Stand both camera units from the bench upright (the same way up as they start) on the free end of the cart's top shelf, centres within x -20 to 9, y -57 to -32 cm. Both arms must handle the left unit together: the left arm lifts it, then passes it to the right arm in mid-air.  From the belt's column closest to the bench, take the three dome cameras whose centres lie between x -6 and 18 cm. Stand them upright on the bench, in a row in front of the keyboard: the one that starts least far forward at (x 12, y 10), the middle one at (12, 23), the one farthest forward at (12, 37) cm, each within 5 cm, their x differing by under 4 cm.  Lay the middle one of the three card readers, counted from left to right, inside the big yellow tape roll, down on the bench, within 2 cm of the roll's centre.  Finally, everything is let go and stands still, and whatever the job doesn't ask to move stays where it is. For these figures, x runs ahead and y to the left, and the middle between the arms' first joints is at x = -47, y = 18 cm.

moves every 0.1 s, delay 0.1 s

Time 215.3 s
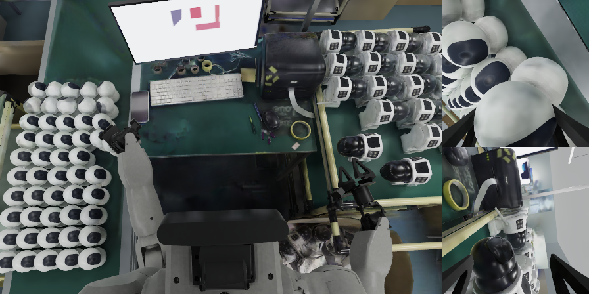C573 R611753314470507595528405516079e588737162 L398770340449583523559553439072e453759228

R479509512501489526490 L562500522500518499490e495501497
R482509511501489526494 L563502517499520499490
R481509512498490526491e532493512 L559502511500520501490
R481510512495492525494e532491512 L564503508500521500490
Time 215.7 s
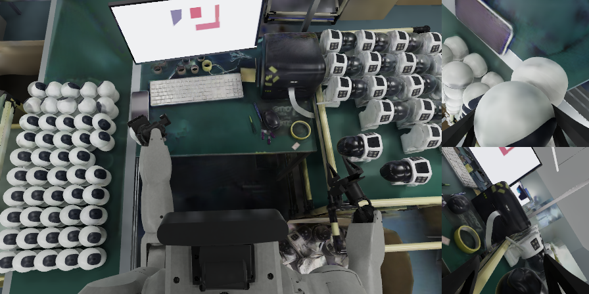C573 R602757318456493589560423524066e595737167 L423769350457583536541554426072e454759228

R482510511489495523495 L570506506499523499490e492502492
R484510511484499522500 L568507505499522499490e487501497
R484509509480501519500 L563505507499522501490
R482508507478502517500 L558503509500521501490
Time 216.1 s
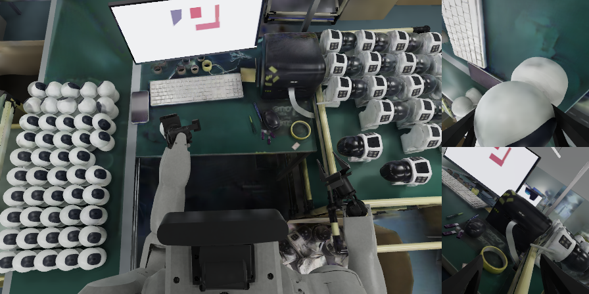C573 R595761323455498589579453539061e604734170 L452771353472584547515552416072e453759226

R484509506476503516500 L564501511500522500490
R483509506476503516500 L569502509500523499490e494498516
R482508506476502516500e500503504 L568502509500522499490e492498520
R482507506476502516500e497507508 L565501511500522501490
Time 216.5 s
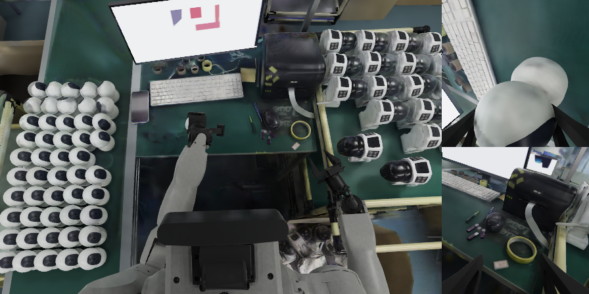C573 R589765325457518589587482546061e606732171 L477772357488584554491553416072e453758230

R483506508477503516500 L560501512500521501490
R483505509478503516500 L566500511500522500490
R477509511476504513495 L562505508500519499490e502494526
R472511514475504511495 L557511507500516499490e500493525
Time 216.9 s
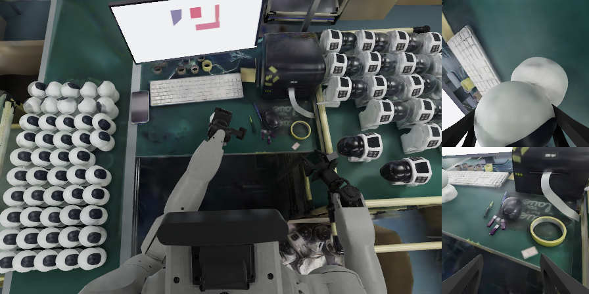C573 R582771327456543579590521539059e605737177 L506773362506583555462553424072e453757239

R463512519478503504487 L531519506500508500490
R461514523481503496490 L510527504
R464511520486502495490 L503523499
R472506517490502496495 L503516496e492500503
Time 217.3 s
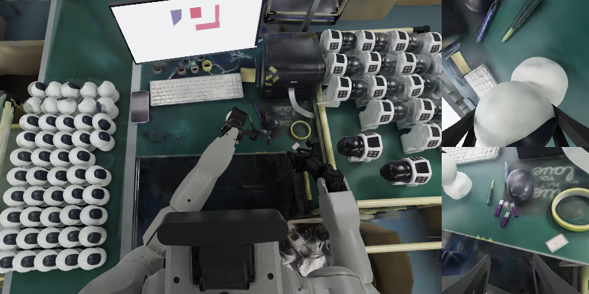C573 R566777333459564565591530527043e602743188 L514780365510583555457553427072e454755244

R488502510495502497500e508501518 L501510497e489500505
R496500503e522492507 L501507500
R503501498 L496504503
R507501499 L498502501
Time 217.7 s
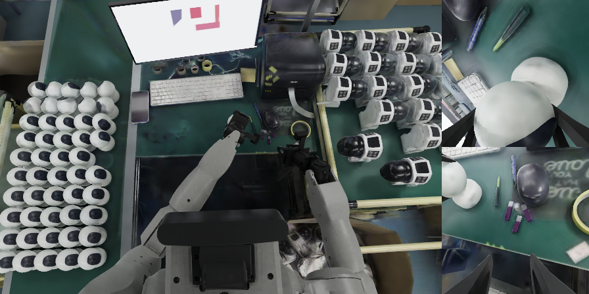C573 R563777336463568563593528525040e601746195 L515784364510583555456553427072e452756244

R500502498
R498503498
R499502498
hold
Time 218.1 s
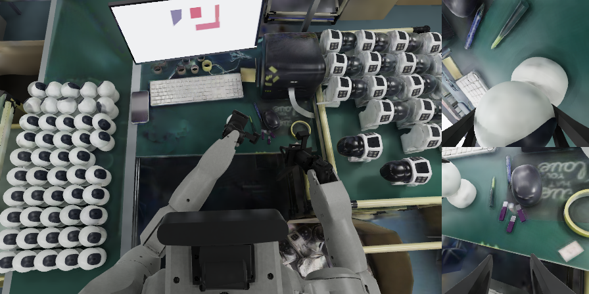C573 R563778336463568563593528525040e603745195 L515784364510583555457553427072e452756244

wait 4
L500501500
L500502500
Re512494502 L500502500500500500519
Re512494502 L500502499500500500519
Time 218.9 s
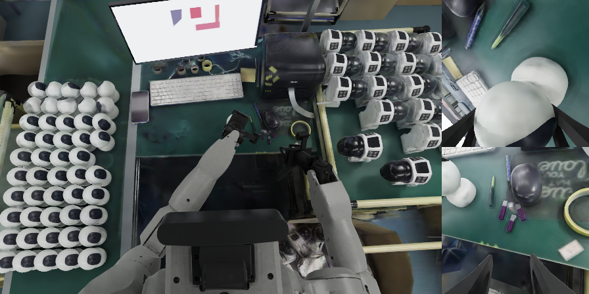C573 R563778336463568563593528524040e603745195 L515784364510583555457553427072e452756244

L500502499500500500517
R502499502 L500502499
R498500500 L500502498
R498500500 L500502498
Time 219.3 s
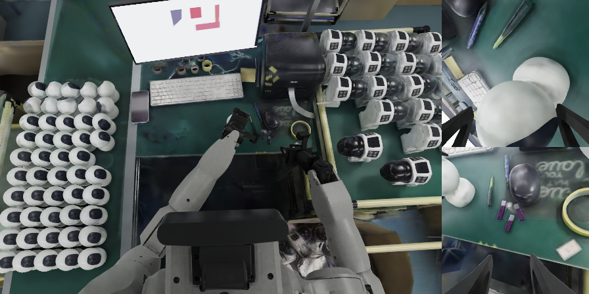C573 R564778335463569563593528524040e605743195 L515784364510583556457554428089e452756244

L500502499
hold
hold
hold
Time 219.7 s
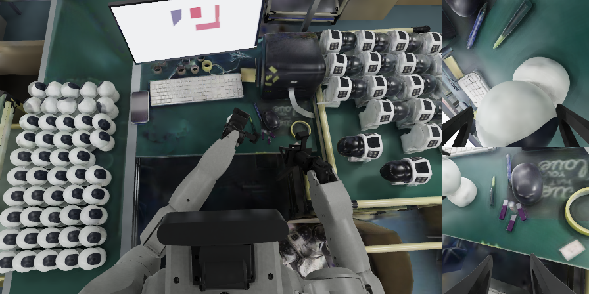C573 R564778335463569563593528524040e606743195 L515784364510583555457554428089e451756244

hold
L498489492
L496478485
Re516491503 L496464479e485502495
Re522488504 L493461474e483502495
R502500500 L474467477500495499500
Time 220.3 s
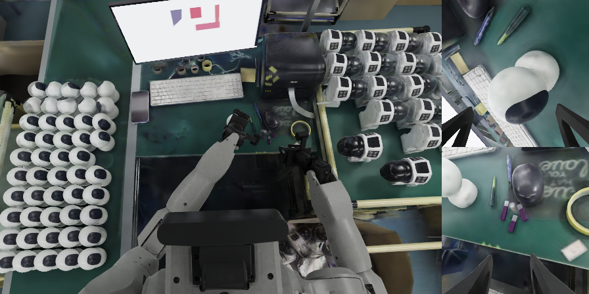C573 R562778335462569562592529525040e608742196 L514772356510583555457553427089e448756241

R503499502 L457475482500490498500
R494506503499504498500e506498506 L439489488499485498500
R488512504498507495500e500502509 L432498491499482498500
R482515510498510491490 L431502492499482497500
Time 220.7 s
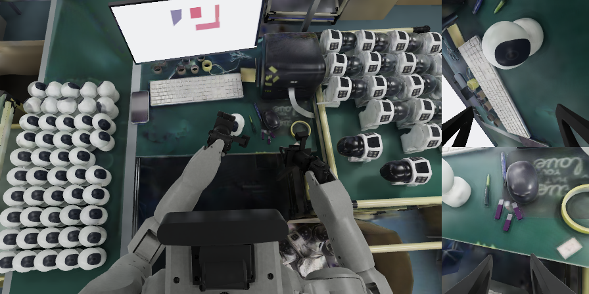C573 R561782335469572562595524520040e607743198 L493764351503583556475554420089e440758234

R483516516498514487490 L434501491499482497500
R474518517498515488490 L434500490499482497500
R471522514497515489495e459523524 L435500491499483497500
R481520515498512491495e476514526 L435500492499483497500
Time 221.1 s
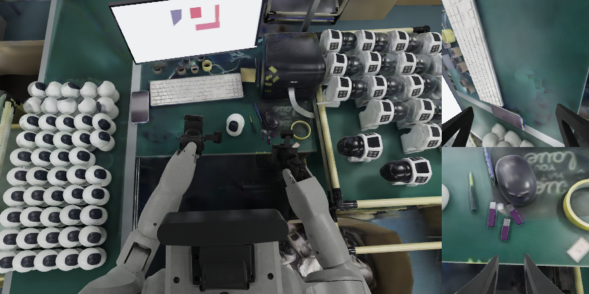C573 R555789340498576565600504498025e594750203 L466763348492584554499554416089e432758226

R487516518499507495500 L435500492499482497500
R504511519500505496500 L435499492499482497500
R504513516 L436499491499482496500
R501508508e512497512 L436499492499482496500
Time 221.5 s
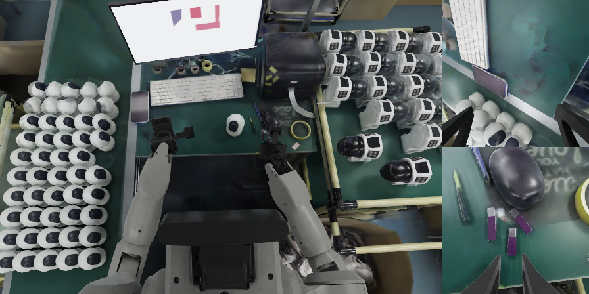C573 R551795347505577564600500492023e587754209 L438763345483585550524553419089e427758220

R502504502e515495507 L436499492499483497500
R504501500 L437499493499483497500
R505500500 L436499493499482497500
R503500500 L436499493499482496500
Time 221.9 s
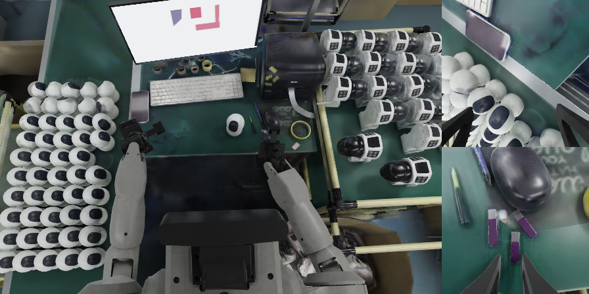C573 R551796347505577564600500493023e589754212 L415762342475586544544551426089e423758218

R502501499 L436499493498482496500
R503500500 L441503496499485497500
Re511496503 L446507500499487498500
Re511496503 L463513506500493499500e508501511
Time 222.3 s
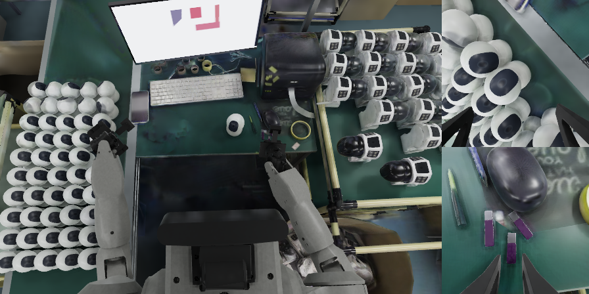C573 R552796347505577564600500492023e590753212 L389763338470589536563546438089e420757219

L477518510e512502510
L494513508
L504507502
L501498501
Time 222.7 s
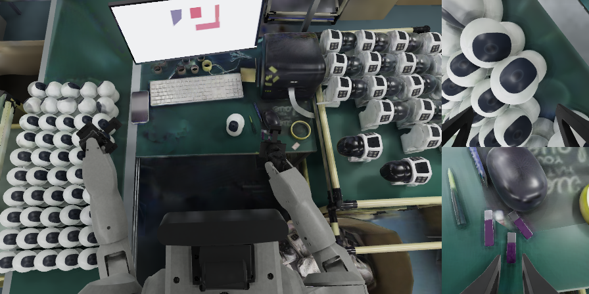C573 R552796347505577564600499492023e592752213 L380769339469589534567546441089e422757222

L501498501
L501499501
L501499501
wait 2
R500502501 L498507505
R500504503 L496515508
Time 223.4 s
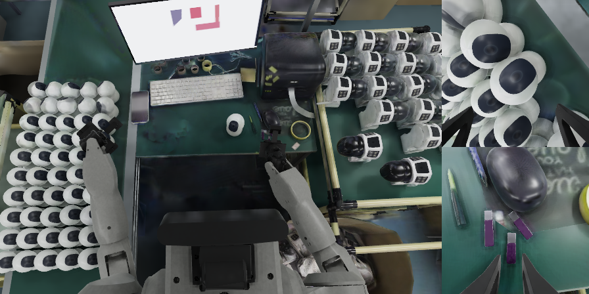C573 R552796347505577564600499492023e592752213 L380768340469588535566547441089e422757223

R500505504 L494522509
R502506505 L494524509
R501505504 L494523509
R500505504 L494522509
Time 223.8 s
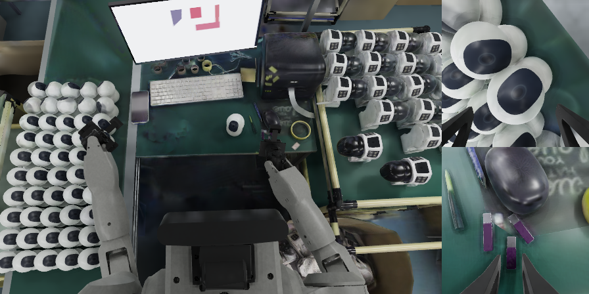C573 R552798349506577564600500492023e592752215 L377777344469588535566547441089e423757224

R500505502 L494520508
R500505501e506498503 L494520507
R500503500e506498502 L495512504
L498505501
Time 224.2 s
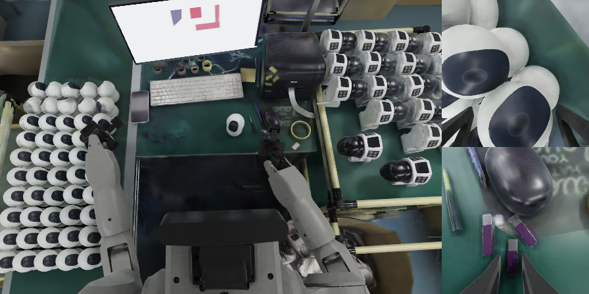C573 R552799349505577564600500492023e593752215 L375784346469589534566546440089e424757226

L499500500500500500460
L499500500500500500460
L499500500500499500460
L499500499500499500460
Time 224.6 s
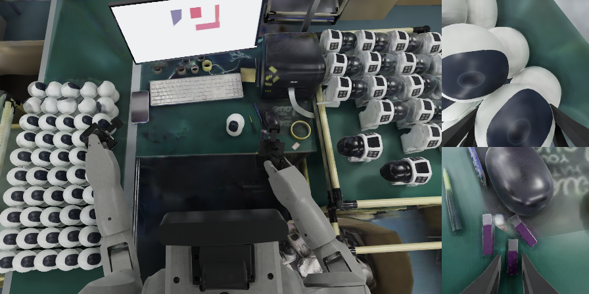C573 R552799349505577564600500492023e594752216 L375784347469588535565546440071e424757226

L500500500500500500460
L500500500500500500460
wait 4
L500492500
L501484500
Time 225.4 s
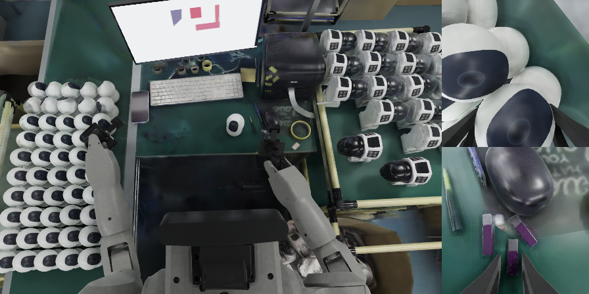C573 R552799349505577564600500492023e594752216 L375784346470589534566545440071e424757227

L507476501
L513470503
L514473504
L513478504
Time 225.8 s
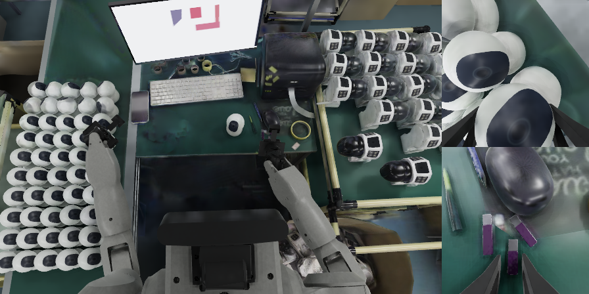C573 R552799349505577564600500492023e594752216 L380776346470589534567545440071e424757227

L505487502
L500493502
L498497501e503500502
L498497501e503500502
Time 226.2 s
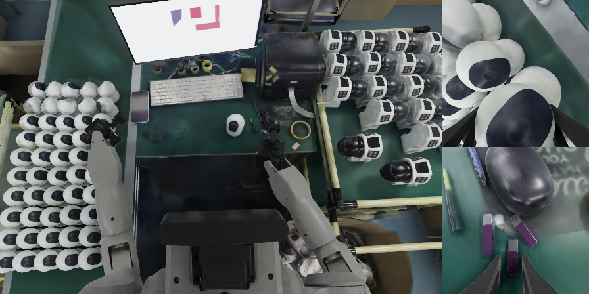C573 R552799349505577564600500492023e594752216 L382773346470589534566545440071e424757228

L499497502
L499497502
L499498501
hold
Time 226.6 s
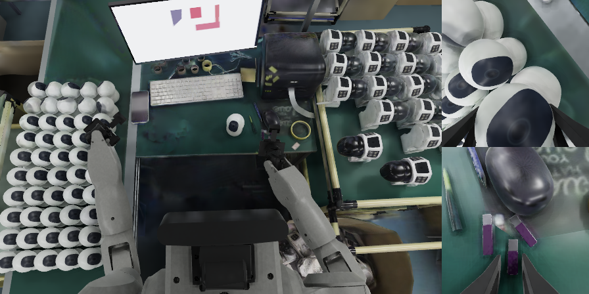C573 R552799349505577564600500492023e594752216 L381773347469589534566546441071e425757228

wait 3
R500500500500500500487 L514498501500502500490
R500500500500500500487 L528498502500503500490
R502500500500501500494 L550497502500506499490
R502499500 L562498502499507498490
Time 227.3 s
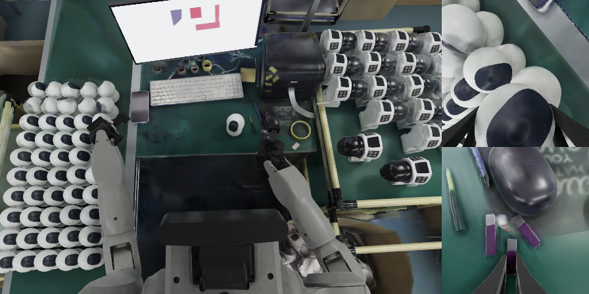C573 R551799349504577564600501493010e593752216 L390771348470588536563547438071e428757228

R502499501 L567499503500508499490
R502499501 L566500505500509499490e533504500
L567502506500511499490e534503501
L571504508499513498490
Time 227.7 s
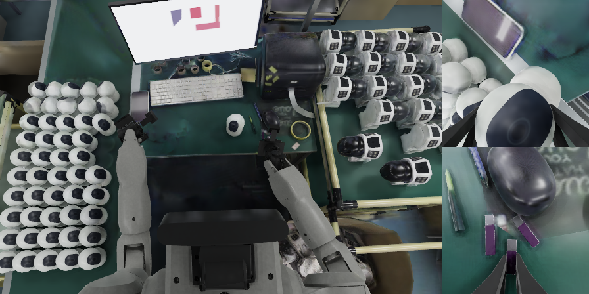C573 R551799350504577564600501492010e593752216 L417771351475588539554546430071e437759228

R501491501 L572503510500513499490
R501482501e506498501 L567501511500512500490
R508474500504499500500e515493496 L566502512500513500490
R516468501508498500500 L567503512500513500490
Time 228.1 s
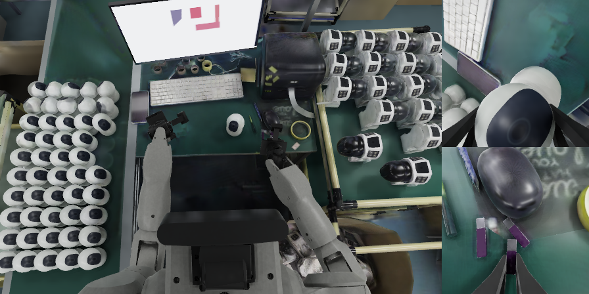C573 R554794350506576565600500491010e596751216 L445772356484589543540546421071e446759231

R532476503507499499500 L569502512500513499490
R539485504504499500500 L570502511500513499490e509496517
R542493508 L562506510500512499490e504496517
R543495511 L553511510500510500490
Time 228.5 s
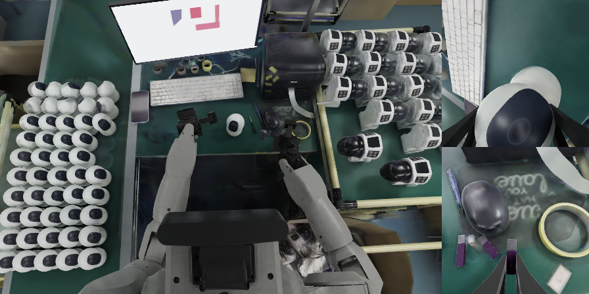C573 R569787353506571570600500491010e606746215 L476773361494589546523546414071e452758235

R543497512 L527521507500504501490
R542496512 L517529502e499500501
R527505511499499500500 L510524497e493501500
R513513511497499500500 L505517496
